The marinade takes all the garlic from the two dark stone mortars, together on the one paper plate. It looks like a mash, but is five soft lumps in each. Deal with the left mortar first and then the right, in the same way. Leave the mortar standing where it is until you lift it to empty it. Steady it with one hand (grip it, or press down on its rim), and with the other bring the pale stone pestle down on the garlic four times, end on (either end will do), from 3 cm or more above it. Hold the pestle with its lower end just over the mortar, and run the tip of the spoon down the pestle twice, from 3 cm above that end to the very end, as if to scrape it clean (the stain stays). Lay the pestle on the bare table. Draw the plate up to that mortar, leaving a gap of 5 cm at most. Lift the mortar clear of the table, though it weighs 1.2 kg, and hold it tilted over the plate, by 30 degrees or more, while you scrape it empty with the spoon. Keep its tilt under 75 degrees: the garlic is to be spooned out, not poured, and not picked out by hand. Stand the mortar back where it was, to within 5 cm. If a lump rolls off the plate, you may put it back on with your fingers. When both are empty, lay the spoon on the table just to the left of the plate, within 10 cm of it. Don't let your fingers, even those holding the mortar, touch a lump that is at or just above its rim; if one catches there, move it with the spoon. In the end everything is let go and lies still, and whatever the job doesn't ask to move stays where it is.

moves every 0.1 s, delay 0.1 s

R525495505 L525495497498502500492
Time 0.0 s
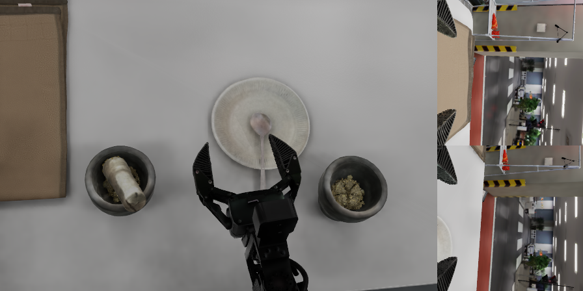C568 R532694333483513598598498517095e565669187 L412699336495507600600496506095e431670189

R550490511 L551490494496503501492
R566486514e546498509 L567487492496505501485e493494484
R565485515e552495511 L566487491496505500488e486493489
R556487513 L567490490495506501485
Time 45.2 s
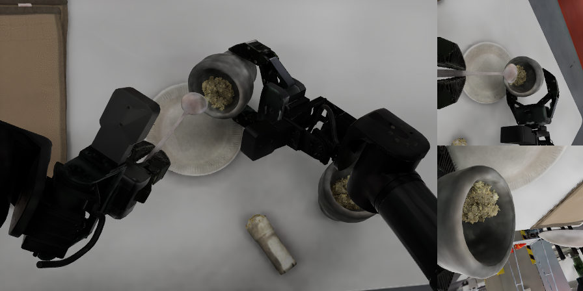C568 R528713370437539567502415552090e595650255 L501688317534577554585500447010e407645251

R491483504502499504490
R493484505502499504490
R495486505502500502490
R497491504
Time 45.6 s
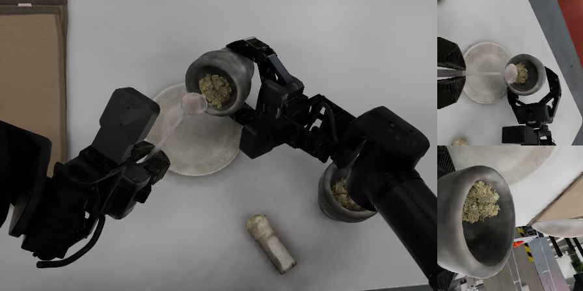C568 R526709371435537567503414551090e595650255 L501688317534577554585500447010e407645251

R498496501
hold
hold
hold
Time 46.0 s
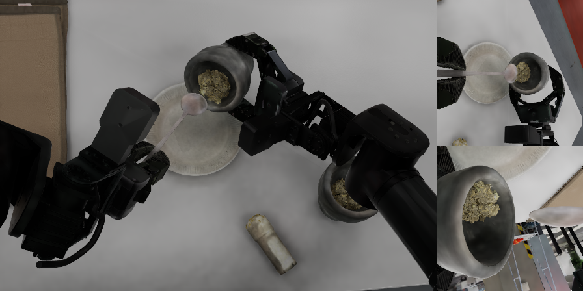C568 R525708371435536567504414550090e595650255 L501689317534577554585500447010e408645251

hold
L509499512501499499491
L519499524502499499491
L519498522502499498491
L517493523
L518489527
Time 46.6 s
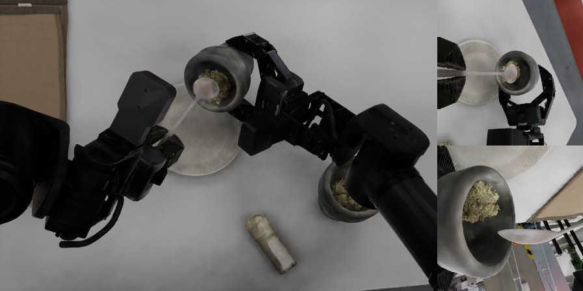C568 R525708371435536567504414550090e595650255 L506689324534576556585500448010e413645255

L515488522
L512486518
L513481519
L511486517
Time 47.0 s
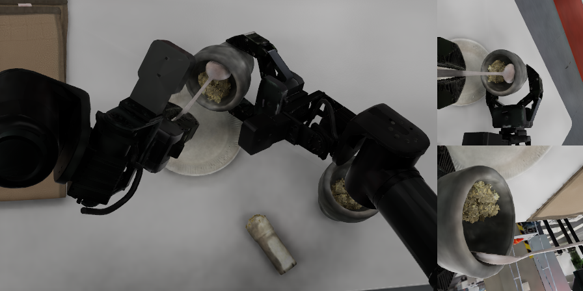C568 R526708371435536567504414550090e595650255 L512684333534576555585500448010e420643261

L507497512
L503508504
L501512500
L499514496
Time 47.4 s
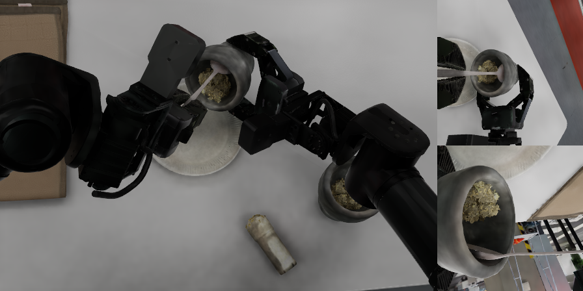C568 R526708372436536567504414550090e595650255 L513685336534575556585500448010e422642263

L497514495
L497513493
L496513491
L495512489
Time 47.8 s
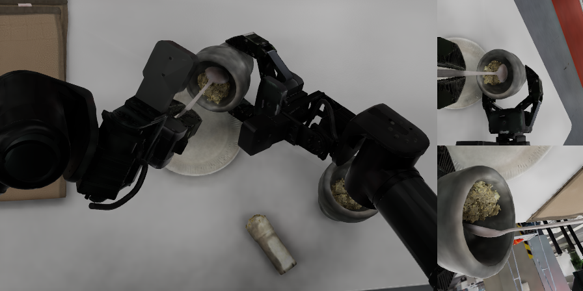C568 R525708371435536567503414550090e595650255 L512691334534575556585500448010e419644260

L494512488
L494508487
L494505487
L494502486
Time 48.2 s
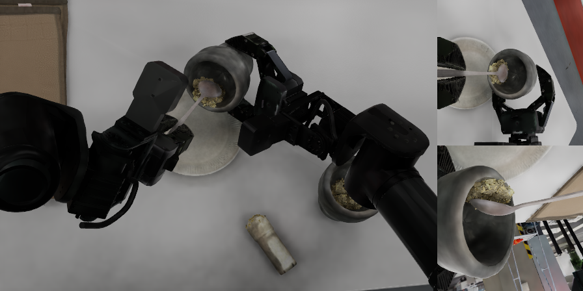C568 R525708371435536567503414550090e595650255 L509695329534575556585500448010e416646256

L492500486
L491500485
L491499485e492505488
L492499485e492505489
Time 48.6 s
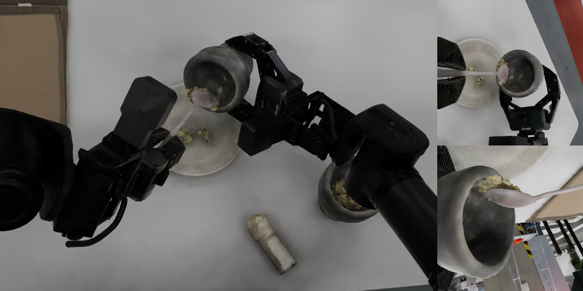C568 R525708371435536567503414550090e595650255 L506694325534575557585500448010e412647253

L492498485
L492497485
L493494487
L497495492
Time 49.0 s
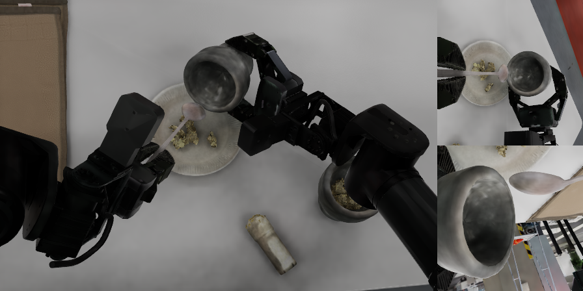C568 R525708371435536567503414550090e595650255 L502694318534576556585500448010e409648249

L499486497
L500475499
L500479502
L501491503
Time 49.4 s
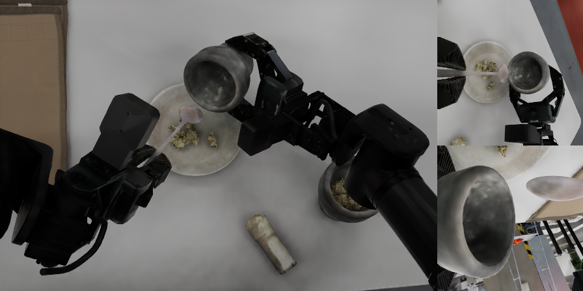C568 R525708371435536567504414550090e595650255 L502688316534576555585499448010e407646249

L501498500
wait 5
L485501515505504497491
L469503531509508493491
L455505538509507493491
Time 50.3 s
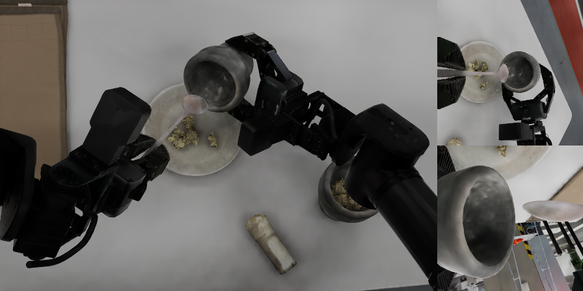C568 R525708371435536567504414550090e595650255 L497687323543569558581499442010e401643245

L457506535509508492491
R491491490496503506490 L457509535509508492491
R482482479491507511490 L456514535509507493491
R473480470490506514490 L462517530507506494491
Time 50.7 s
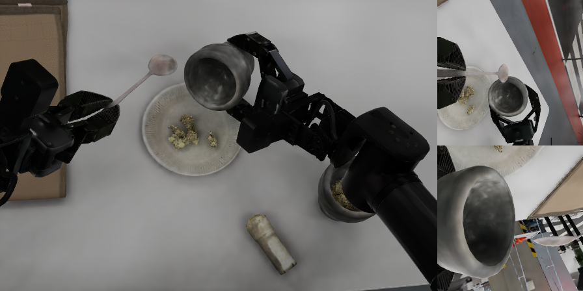C568 R525706370437536569511416554090e597651252 L483687336557555561574499432010e390638236

R470482467490505514490 L467519524505505495491
R474491468489506513490 L476515518504504496491
R473496469489506513490 L482512513503502497491
R471505468489506513490 L492507506
